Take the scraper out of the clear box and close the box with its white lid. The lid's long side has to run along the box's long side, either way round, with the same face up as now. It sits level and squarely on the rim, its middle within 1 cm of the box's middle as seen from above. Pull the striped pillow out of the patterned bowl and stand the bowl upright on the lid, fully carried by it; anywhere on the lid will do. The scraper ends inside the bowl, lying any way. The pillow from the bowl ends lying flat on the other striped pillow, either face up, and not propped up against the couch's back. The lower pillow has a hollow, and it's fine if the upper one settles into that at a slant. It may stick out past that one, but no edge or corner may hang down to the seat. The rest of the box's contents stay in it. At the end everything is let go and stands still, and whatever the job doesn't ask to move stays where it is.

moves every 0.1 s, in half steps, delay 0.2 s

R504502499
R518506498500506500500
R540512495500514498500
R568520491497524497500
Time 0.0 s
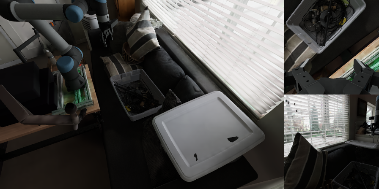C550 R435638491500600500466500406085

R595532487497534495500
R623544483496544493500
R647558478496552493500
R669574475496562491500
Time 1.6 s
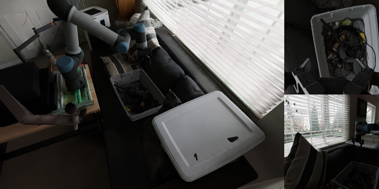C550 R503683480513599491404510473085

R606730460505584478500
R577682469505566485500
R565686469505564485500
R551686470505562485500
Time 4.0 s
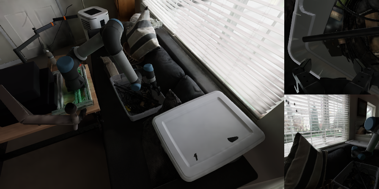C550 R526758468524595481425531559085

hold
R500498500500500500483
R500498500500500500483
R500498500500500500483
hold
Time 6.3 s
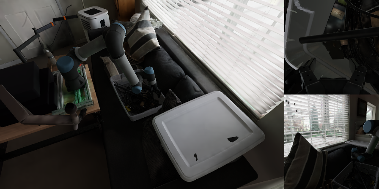C550 R529767466525595480425531559068

R507572486
R501538494
R499522496
R498514498
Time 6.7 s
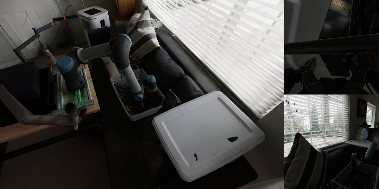C550 R533784463525595480425532558068

R498508498
R498504500
hold
hold
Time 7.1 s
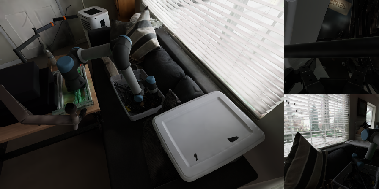C550 R533786462525595481425531558068

hold
hold
R500498500500498500460
R500498500500498500460
R500498500500500500460
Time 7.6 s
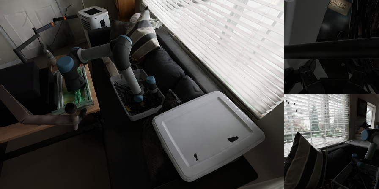C550 R532786462525595481425531558068

hold
R502498500500500500460
R502498500500500500460
R502498500500500500460
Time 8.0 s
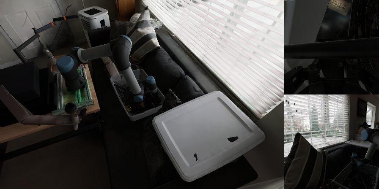C550 R532786462525595481425531558042

R502498500500500500461
R502498500500500500461
hold
hold
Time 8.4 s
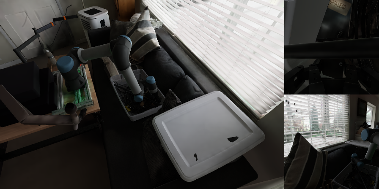C550 R532786462524595481425531558039

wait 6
R503474505
R502412526
R497336550
R481270574500500500464
R482300565500500500464
R468294568500500500464
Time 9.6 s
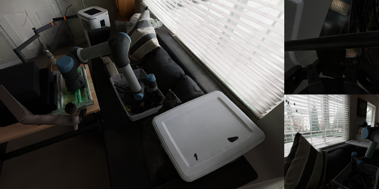C550 R532778465524595481425531558036

R468332558
R474378542
R482420529
R489456517
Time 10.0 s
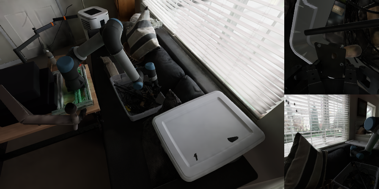C550 R529754472524595481425530558036

R496476509
R497488507
R499492506
R501496504
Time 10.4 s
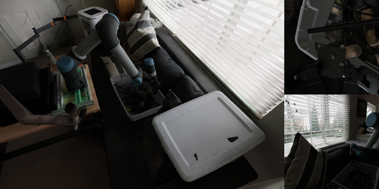C550 R528747474524595481425530558036

R501498504
hold
hold
hold
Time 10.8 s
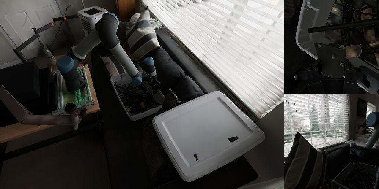C550 R527746475524595481425531558036

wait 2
R482488457497504503490
R427454354489516515490
R334412229480532529490
R342418248482530529490
R369434302484524522490
R295416264483532532490
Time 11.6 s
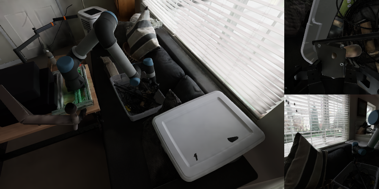C550 R520742461519595476426529561036

R334436323487524525490
R243412280486534538490
R289432333490526531490
R337450380493520524490
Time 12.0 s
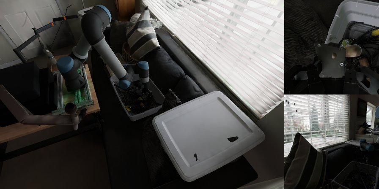C550 R500732434504595468431526568036

R303446384494524528490
R313452404495522526490
R346462423496518521490
R391474450497512515490
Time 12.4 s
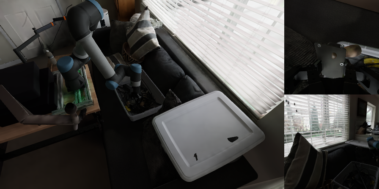C550 R477725417490593465435521574036

R435486473498506509490
R466494487
R482498494
R489500496
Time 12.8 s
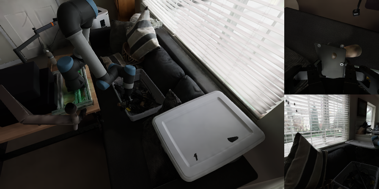C550 R462721410481591464439517577036

R493500497
hold
hold
hold
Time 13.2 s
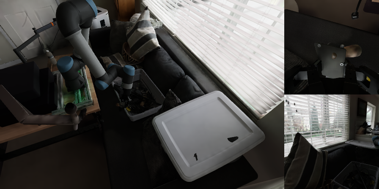C550 R460720409480591464439517577036

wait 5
R510508490502502500490
R531530456505510495490
R558566408510520488490
R581610347514530481490
R593658287519540473490
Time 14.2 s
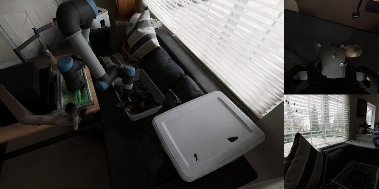C550 R462721407481592465440517578036

R573638318516534478490
R563672282517540474490
R540632338512530481490
R528670301513536475490
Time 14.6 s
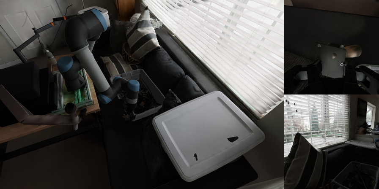C550 R472736387485595473452517586036

R514632349508528482490
R500670314511534475490
R482698295510538473490
R478666333509530477490
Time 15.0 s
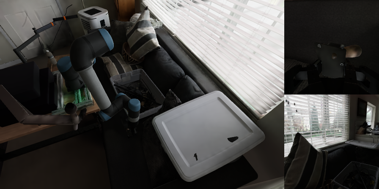C550 R477753365491597479466516593036

R463676332507532476490
R455662352507528478490
R455638381504524483490
R466600417503516487490
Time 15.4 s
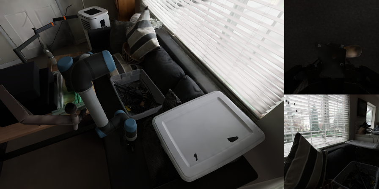C550 R475773344498599484480516597036

R475564450502510491490
R485538477501506496490
R492522490
R493514497
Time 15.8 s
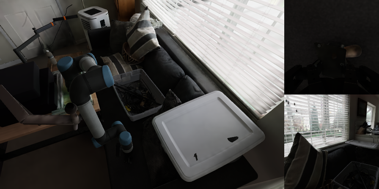C550 R471786332503599485489515598036

R496510501
R496506501
R498504500
hold
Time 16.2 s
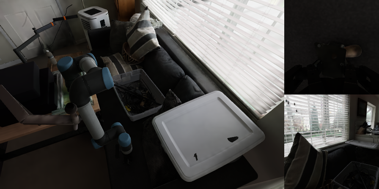C550 R470788331504599485490515598036

hold
hold
R500498502500500500532
R500498502500500500532
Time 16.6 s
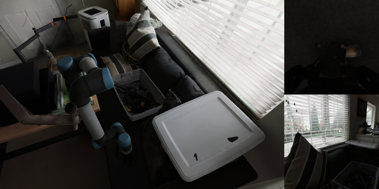C550 R470788331504599485490515598036

R500498502500500500532
R500498502500500500532
R500498500500500500531
R500498500500500500516
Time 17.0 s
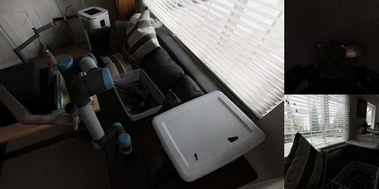C550 R470788331504599485490515598044

hold
hold
hold
hold
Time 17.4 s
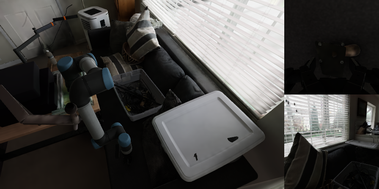C550 R470788331504599485490515598068

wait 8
R506490507500498498500
R523462522499496494500
R546418549497490488500
R572364587496484480500
R592312629494478473500
R578340612495480477500
R582310648494476473500
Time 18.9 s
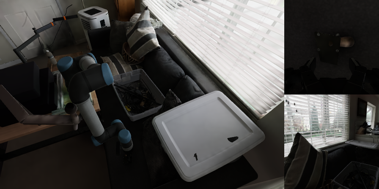C550 R474780336508598485488516598068

R580284687493472469500
R561324659494476475500
R556296701495472468500
R538350655497480476500
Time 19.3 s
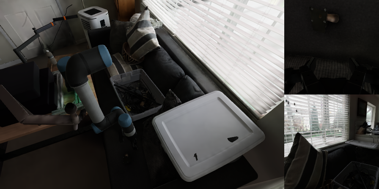C550 R484757353521596484481520596068

R529324698496474470500
R519368653497480478500
R507342699496474472500
R492328735497470468500
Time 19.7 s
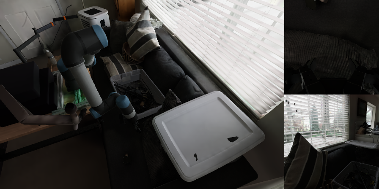C550 R490736373533593485474525593068

R488360697498474474500
R473354721500472471500
R459364724500470471500
R463396678499476478500
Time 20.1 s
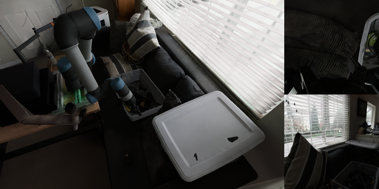C550 R490717397545588488467529590068

R455404676499476478500
R454420653500480480500
R460438625500484484500
R470458588499488488500
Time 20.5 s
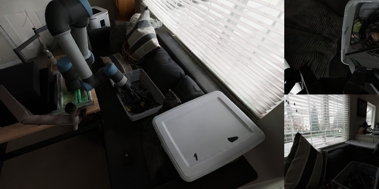C550 R485701423556583493461534586068

R481476555501492494500
R490488531
R495496515
R498498509
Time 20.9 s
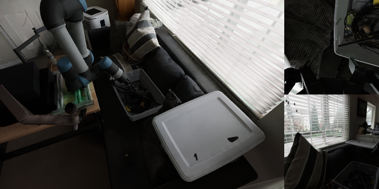C550 R482697432560580496459536584068

R499500506
hold
hold
hold
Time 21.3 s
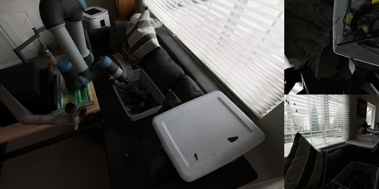C550 R481696434560580496458535584068

hold
R502502500
R503508505506498501500
R507514515513496501500
R512524526523492501500
R518530537531490501500
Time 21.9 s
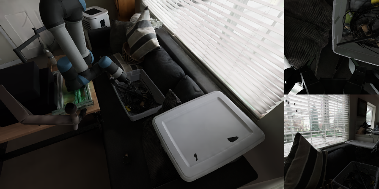C550 R481696434560580497457535584068

R522536546542488503500
R525538558552486503500
R529536565562486501500
R532528571572486501500
